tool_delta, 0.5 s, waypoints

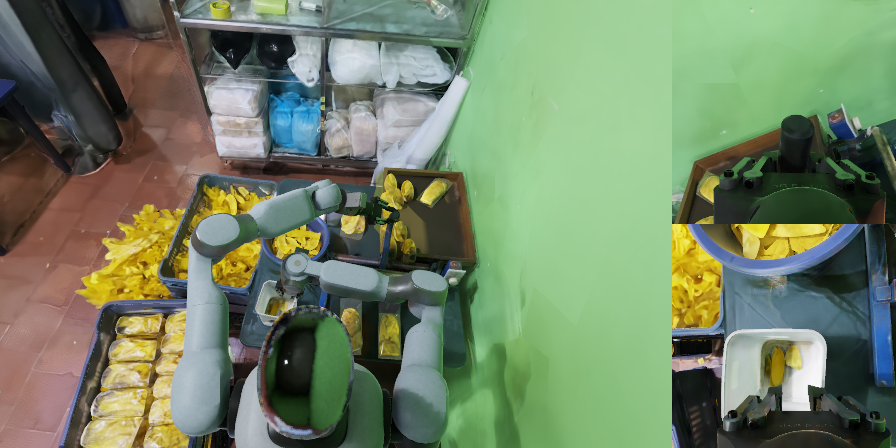R -140 1213 521, -20 97 14, 96 22 -17, 26. L 232 1026 731, 82 55 16, -13 45 -88, 29. Camera 1387, 2 83 56, 100 -3 0

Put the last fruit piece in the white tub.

R525638458493502495510 L499498499501500500471
